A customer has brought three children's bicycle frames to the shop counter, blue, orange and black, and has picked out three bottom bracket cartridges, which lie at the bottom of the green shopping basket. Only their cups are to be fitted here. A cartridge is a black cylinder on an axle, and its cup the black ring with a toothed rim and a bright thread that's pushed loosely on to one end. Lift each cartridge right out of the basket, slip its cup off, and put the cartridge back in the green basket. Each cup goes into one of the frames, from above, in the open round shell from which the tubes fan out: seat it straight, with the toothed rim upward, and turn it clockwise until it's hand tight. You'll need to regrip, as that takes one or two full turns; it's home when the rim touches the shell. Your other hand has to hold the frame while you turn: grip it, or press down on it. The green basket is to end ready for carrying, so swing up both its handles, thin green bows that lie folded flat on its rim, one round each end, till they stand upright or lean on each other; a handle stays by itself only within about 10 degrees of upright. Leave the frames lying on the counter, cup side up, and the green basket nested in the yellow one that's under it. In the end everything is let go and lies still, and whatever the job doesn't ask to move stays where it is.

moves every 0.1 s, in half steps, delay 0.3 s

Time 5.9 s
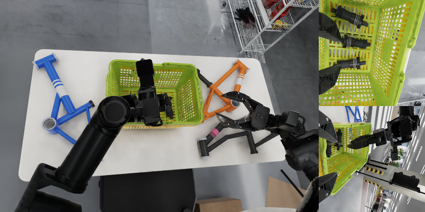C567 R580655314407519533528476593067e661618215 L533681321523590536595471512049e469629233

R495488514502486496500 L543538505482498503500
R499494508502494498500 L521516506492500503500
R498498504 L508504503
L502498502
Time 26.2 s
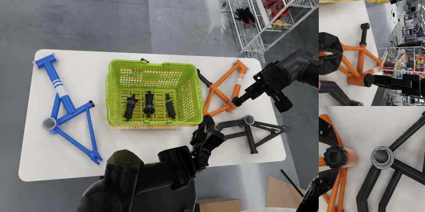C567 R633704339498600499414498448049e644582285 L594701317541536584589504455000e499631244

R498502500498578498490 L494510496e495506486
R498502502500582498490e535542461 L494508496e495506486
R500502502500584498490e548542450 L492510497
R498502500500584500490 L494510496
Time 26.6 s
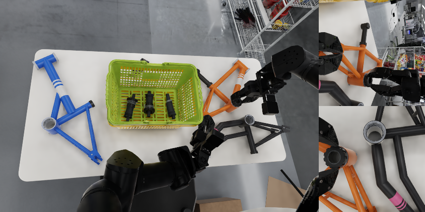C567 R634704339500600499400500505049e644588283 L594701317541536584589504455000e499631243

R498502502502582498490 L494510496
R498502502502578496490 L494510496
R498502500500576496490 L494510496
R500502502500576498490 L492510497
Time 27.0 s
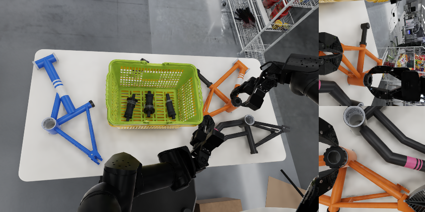C567 R634704338501600497421503561049e651595275 L594701317541536584589504455000e499631242

R500500502502576498490 L494510496
R500500502502578496490 L494508496
R500500500500580496490 L492510499
R500500502500582496490 L494510498e495506488
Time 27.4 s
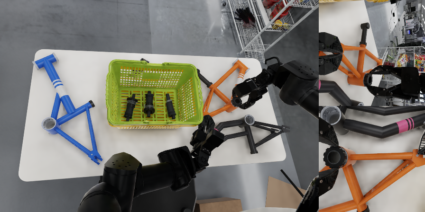C567 R633704338502600496465505594049e654600269 L594701317541536584589504455000e499631242

R500500502500584496490e458534505 L492510499e495506486
R500500502500586496490e447534510 L492510497
R500502500500588498490 L492510497
R500500502500580498490 L492510497
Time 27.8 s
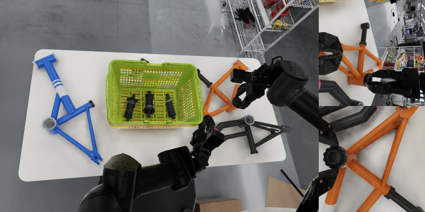C567 R633704338502600494523505597049e650605268 L594701317541536584589504455000e499632241

R500500502498570498490 L492508499
R500500502498540500526 L492508499
R500498502500514502526 L492510499
R500498502502502500521 L492510499
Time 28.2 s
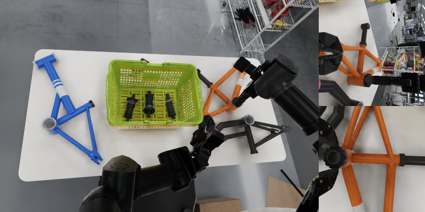C567 R633705338501600493572504569049e640610271 L594701317541536584589504455000e499632240

R498496506502500500509 L492510499
R501496508 L492510499
R501494508 L492510499
R500494506 L492510499
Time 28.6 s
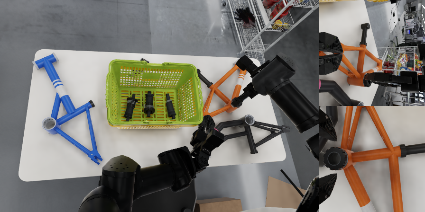C567 R633705337500600492580505560072e636610273 L594701317541536584589504455000e499632240

R498498504 L492508499
L492508499
L492510499
L492510499
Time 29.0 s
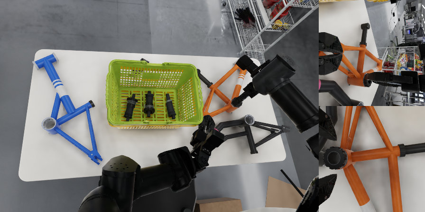C567 R633705337500600492580505560073e637610273 L594701317541536584589504455000e499632240

L492510499
L492510499
L492510499
L492510499
R500500500500478500500 L492510499
R500498500502454502500 L492508499
R504500496502422502500 L492510499
R503504490500402500500 L492510499
R505504486500390500500 L492510499
R503502488500388500500 L492510499
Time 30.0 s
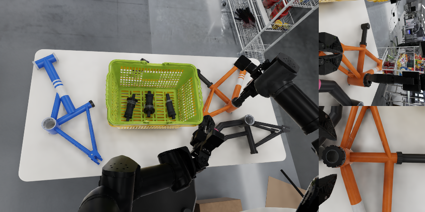C567 R632704339500600494564504577073e641609271 L594701317541536584589504455000e499632240

R509500491502388500500 L492510499
R505500494502388502500 L492510499
R511500493500394500500 L492510499
R514500495500434498500 L492510499
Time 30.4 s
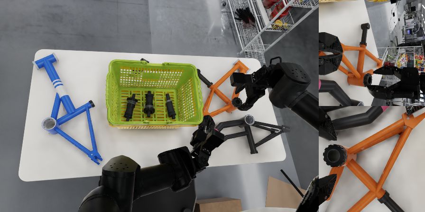C567 R633704338503600497491503600073e654603267 L594701317541536584589504455000e499632240

R512498497500432498500 L492510499
R508500497500404500500 L492510499
R510498499500390500500 L492510499
R512494501500390498500 L492510499
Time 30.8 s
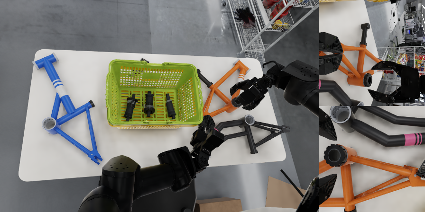C567 R633704338502600501432501574073e655598270 L594701317541536584589504455000e499632240

R512494499500390498500 L492510499
R508494499500390498500 L492510499
R506496498500386498500 L492510499
R500496494500384498500e520470498 L492510499
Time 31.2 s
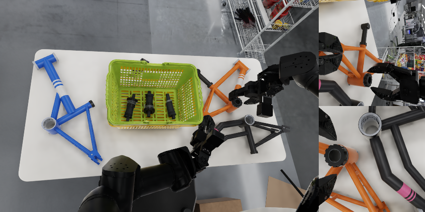C567 R633705339499600504400499505073e649591278 L594701317541536584589504455000e499632240

R503498492500386498500e529474490 L492508499
R501502490498386500500 L492510499
R501502488498386498500 L492510499
R505502488498388498500 L492510499
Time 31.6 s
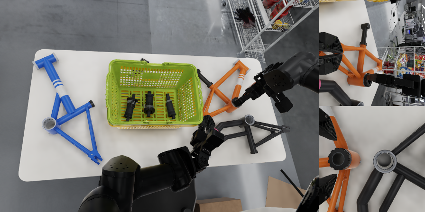C567 R633703341497600503428500431073e650584281 L594701317541536584589504455000e499632240

R507502489498388498500 L492510499
R509504491498390498500 L492510499
R514502495498394498500 L492510499
R512502497498414498494 L492510499
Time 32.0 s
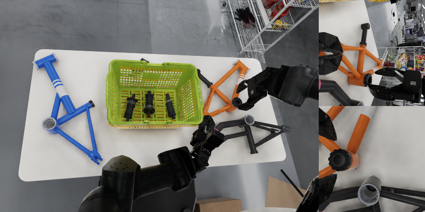C567 R631703340495600500503500400073e654579280 L594701317541536584589504455000e499632240

R510500499500434498494 L492510499
R508500499500468498461e474486520 L492510499
R504500500500492498464e477480518 L492510499
R510500499500498498472 L492510499
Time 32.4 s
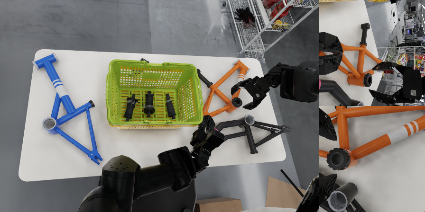C567 R631703338497600496567499425072e652578282 L594701317541536584589504455000e499632240

R502500502502500500485 L492510499
R502500502500520500485 L492510499
R500500502500538498485e495480506 L492510499
R500502500500562498490e500480504 L492510499
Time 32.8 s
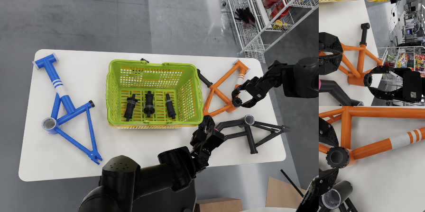C567 R632703338498600496573499432049e648576284 L594701317541536584589504455000e499632240

R502500500500578496490 L492510499
R502500498500586496490 L492510499
R502502498498588496490 L492510499
R500502498498588496490 L492510499
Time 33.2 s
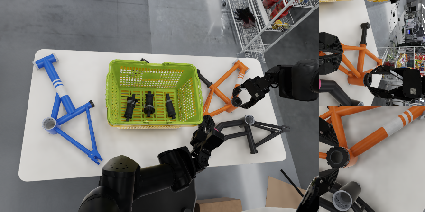C567 R632704339498600496545498411050e648574285 L594701317541536584589504455000e499632240

R500502498498590496490 L492510499
R500502498498590496490 L492510499
R500502500498590496490 L492510499
R500502500498590496490 L492510499
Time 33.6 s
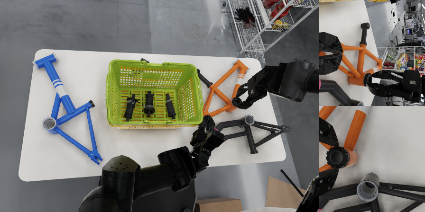C567 R633704339498600496482496402049e648575285 L594701317541536584589504455000e499632240

R498502502500590498490 L492510499
R498502502500590498490 L492510499
R498500502498590498490 L492510499
R498502502498586498490 L492510499
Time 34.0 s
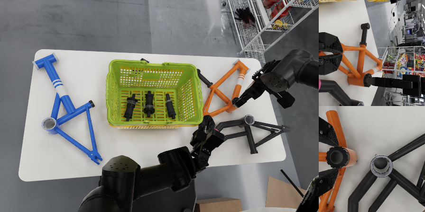C567 R633704339498600497426496433049e643581286 L594701317541536584589504455000e499632240

R500502502500584498490 L492510499
R498502500500582498490 L492510499
R498502500500582500490 L492510499
R498502500498584500490 L492510499
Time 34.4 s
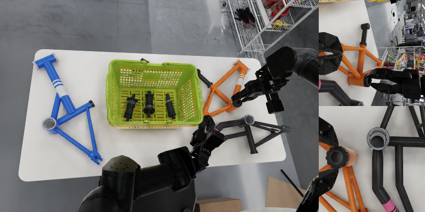C567 R634704339499600497401499490049e640587285 L594701317541536584589504455000e499632240

R498502500498586500490 L492510499
R496502498498584500490e551540440 L492510499
R496502496498580498490e542538444 L492510499
R496502498500580500490 L492510499
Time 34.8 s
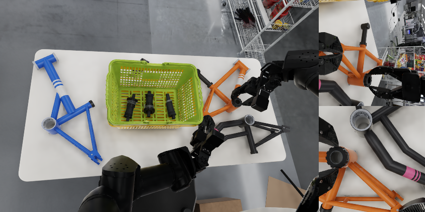C567 R634704339499600496413501549049e647594278 L594701317541536584589504455000e499632240

R496502498500578498490 L492510499
R496502498500578498490 L492510499
R496502498500578498490 L492510499
R498502496498576498490 L492510499
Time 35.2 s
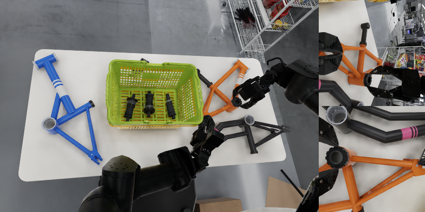C567 R634704338498600496455503589049e655600269 L594701317541536584589504455000e499632240

R498502498498574498490 L492510499
R498500498500564498490 L492510499
R498502498500556498490 L492510499
R498502498498542500490 L492510499
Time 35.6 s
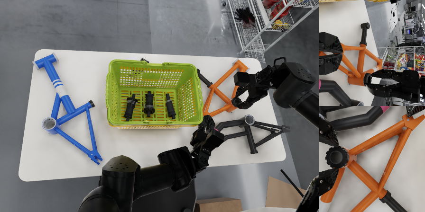C567 R634704338498600496509504599050e654604266 L594701317541536584589504455000e499632240

R496500500500530500490 L492510499
R498500500500514500490 L492510499
L492510499
L492510499
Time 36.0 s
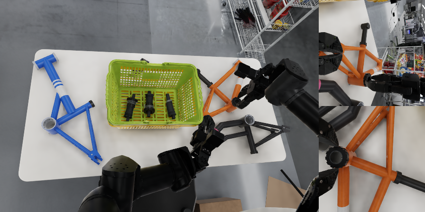C567 R634704338498600496544504590050e650607267 L594701317541536584589504455000e499632240

L492510499
L492510499
L492510499
L492510499
L492510499
L492510499
L492510499
L492510499
L492510499
L492510499
R498500500500500500525 L492510499
R498500500500500500525 L492510499
R500500500500500500522 L492510499
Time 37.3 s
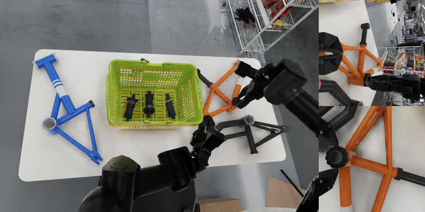C567 R634704338498600496548504588049e649608267 L594701317541536584589504455000e499632240

R502500498500500498510 L492510499
L492510499
L492510499
L492510499
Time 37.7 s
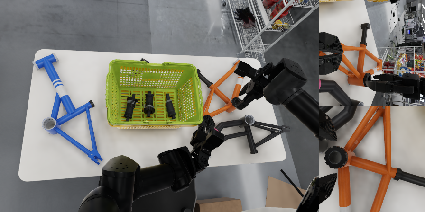C567 R633704338498600496548504588072e649608267 L594701317541536584589504455000e499632240

L492510499
L492510499
L492510499
L492510499
L492510499
L492510499
L492510499
L492510499
R500500500500480502500 L492510499
R500500500500460502500 L492510499
R506500498500432502500 L492510499
R504502498502410504500 L492510499
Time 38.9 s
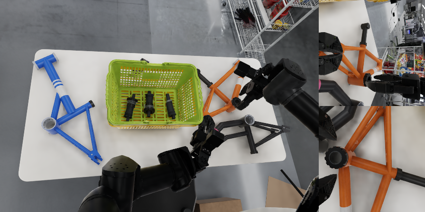C567 R633704338498600496545504589074e650607267 L594701317541536584589504455000e499632240

R510502495502402504500 L492510499
R514502497500402502500 L492510499
R512500501500420502494 L492510499
R510498503502440502494 L492510499
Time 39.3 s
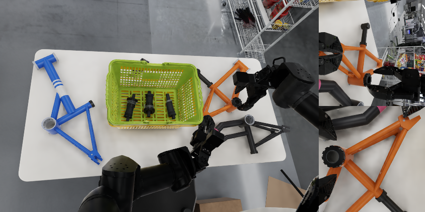C567 R632704338497600497493503600074e654603266 L594701317541536584589504455000e499632240

R506500502502470500461 L492510499
R504500500500492500464 L492510499
R500500500500500500472 L492510499
R498500500500500500486 L492510499
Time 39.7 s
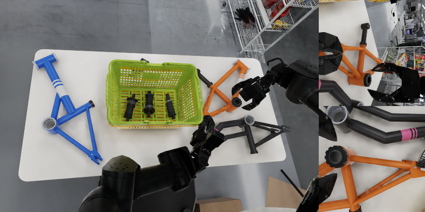C567 R634704338497600496445502583067e655599269 L594701317541536584589504455000e499632240

R498500500498512500486 L492510499
R498500500498524500486 L492510499
R498502500500536498490 L492510499
R498502500500542498490 L492510499
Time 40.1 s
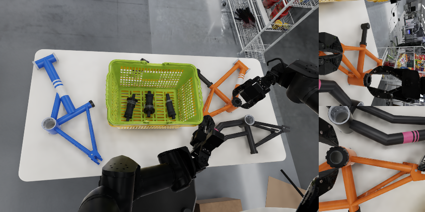C567 R634704338497600496444502583049e655599269 L594701317541536584589504455000e499632240

R498500498500538500490 L492510499
R498500500500534500490 L492510499
R498500500500526500490 L492510499
R496500500500520500490 L492510499
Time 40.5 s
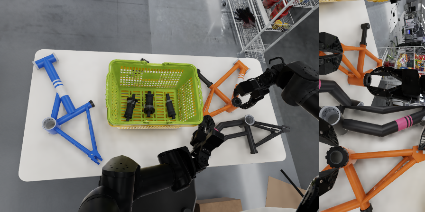C567 R634704338498600496466503594050e655601268 L594701317541536584589504455000e499632240

R496500500500510502490e496512494 L492510499
R496500500 L494510498
R494500500 L494510498
R496500500 L492510499
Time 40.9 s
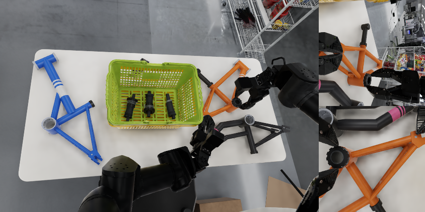C567 R635704338498600496482504598050e656602266 L594701317541536584589504455000e499632240

R496500500 L492510499
R496500500 L494510498
R496500500 L494510498
L492510499
L492510499
L494510498
L494510498
L492510499
L492510499
R498500500500500500521 L494510498
R498500500500500500522 L494510498
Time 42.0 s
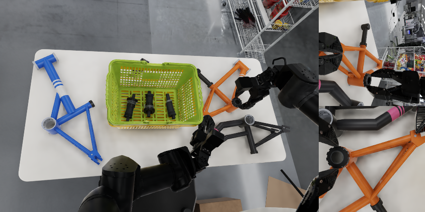C567 R635704338498600496483504599049e655603265 L594701317541536584589504455000e499632240

R498490502500500500518 L487496483
R510482501500500498508 L481482467496502502500
R510472501 L496470456491512517500
R510468501500498498500 L515458461486520529500
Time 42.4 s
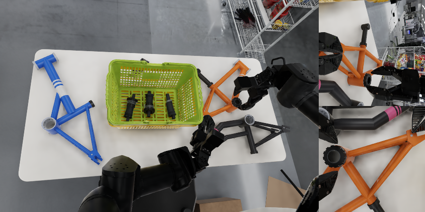C567 R633704338496600496483503598064e655603266 L594701316541536584589504455000e498632241

R502464502502492500500 L544440472483534536500
R498462502504488502500 L554440478479544540500e505450586
R488458503508478505500 L549426484479548540514e522440593
R482454501510470505500 L547410488477548534509
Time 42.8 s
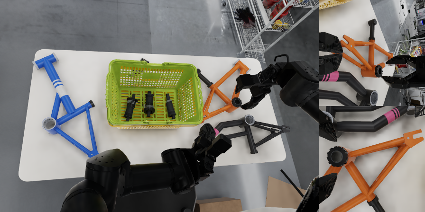C567 R633699338496600496481503598069e657601265 L594700305542552574582513445000e490629246

R476456502513464507500 L520388494474540526515
R474460502513462507500 L496370502474530522509
R476464502513464507500 L467364511477516516515
R476468502513464507500 L449366518479502514511
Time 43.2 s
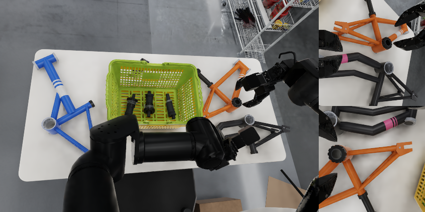C567 R628691338492600501464497593069e662598263 L600690297543578545554518418008e493617263

R476472498513464509500 L424384524481492514516
R476474498513464509500 L414394531483484511511
R478476498513466509500 L395416541485476513516e435408539
R478480498513466509500 L385430547485472515511e425396534
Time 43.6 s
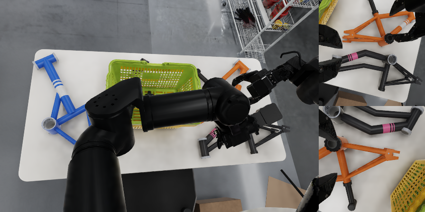C567 R620684339484598507441485580069e665594262 L591666295534591524544507411023e494603275

R482484495513466509500 L372456561491470519516
R479484494513466511500 L373476564493468519512
R479480494511468511500 L374506560493466519508
R479480494509468511500 L378524560493464519500e445450494
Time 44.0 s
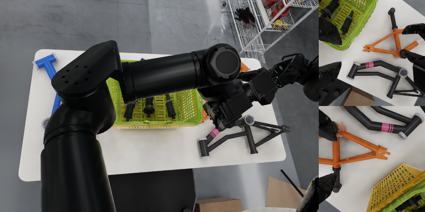C567 R613679338473596510425472560069e666592262 L570652300522596515557500418039e483588281

R476478496509468511500 L382548554495462518500e453464494
R473478494509468513500 L384556554500462520500
R475474494507470513500 L395576539502464520500
R479474494505472512500 L404590530501464518500
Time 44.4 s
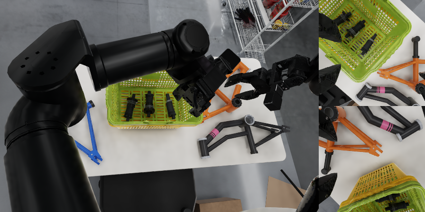C567 R606675337460591510416460537069e665591264 L547655310506599512574503433048e472581281

R482474497503476510500e474502526 L415604515501464518500e487530485
R484476497503478510500e474500526 L421610510501464518500e495532486
R486476501503484510500 L432606502503468518500
R492480501503486508500 L440604499505470516500
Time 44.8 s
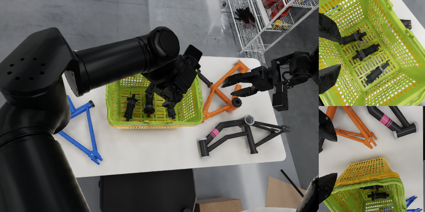C567 R599670335450586503415450516069e661590269 L527671318490599512588514454048e467583278

R494486500502488506500 L459584493505478512500
R496488502500492504500 L471566492505482508500
R502494504 L492532497502492504500
R506500504 L500510500
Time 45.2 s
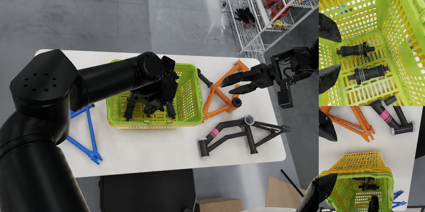C567 R594665334443582497418443504069e657590273 L513691318477597510594525475048e467590275

R508504501 L507496507
R508504501 L505494508
R508504501 L503494508
R508504501 L503494508
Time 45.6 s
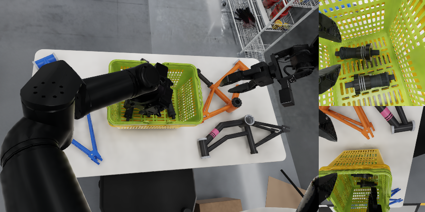C567 R593664334441581496419441502069e655589275 L510698317473596509594528480048e468594274

R508502501 L503494508
R506502502 L502496506
R506502502 L502498502
hold
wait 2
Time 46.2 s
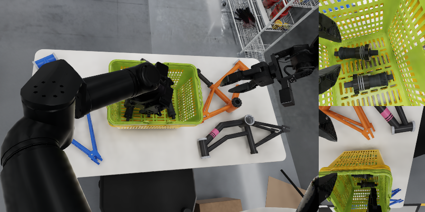C567 R594664334442581496419442502069e655589275 L511698317474596510594528480048e468594274

hold
L494516502504498502500
L490530505508498505500
L486550501506500505500
L484564499502500504500
L482560499
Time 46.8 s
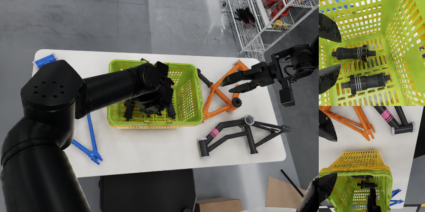C567 R594664334442581496418442502069e655589275 L510699319473595513594529482048e468595274

L486552497
L490538497500500502492
L492528497500500502492
L498516496498502500494
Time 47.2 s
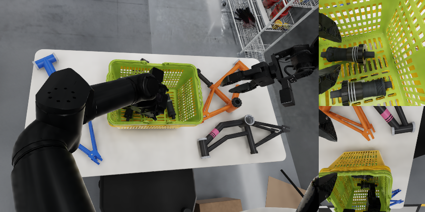C567 R594664334442581496419442502069e655589275 L507709320471594515593532483048e471599273

L500508496
L500504496
L500504496
L500504496
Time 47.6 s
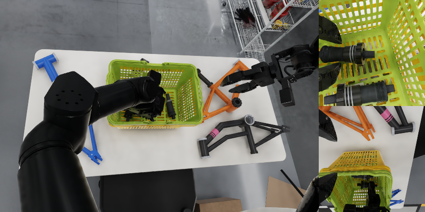C567 R594664334442581496419442502069e655589275 L506713320470594515593532483042e473600273

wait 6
L500500500500500500477
L500498500500500500477
R492490497492504501500 L506478498500500500482
R485480493482506501500 L512458495500500500486
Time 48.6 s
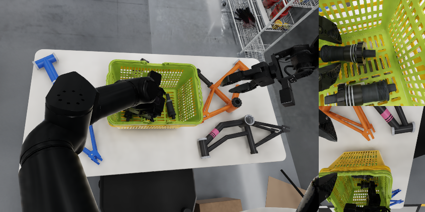C567 R594664334442581496419442502069e655589275 L506714320470594515593532482039e473600273

R477470490470510500500 L525432506502502496486
R473464488464514499500e469478533 L530412520505506492486
R473466488459518495500e474478526 L541400539511514485490
R475468488455520494500 L548396550515522483490
